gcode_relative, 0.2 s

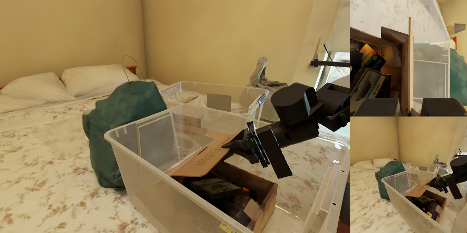R 328 379 163, 71 47 -53, 56 8 82, 4. Camera 107 766 449, 67 -61 -42, -67 -74 0

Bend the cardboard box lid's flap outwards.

G91 G1 X-0.1 Y0.0 Z0.4 A0.0 B0.0 C0.0 S32.9
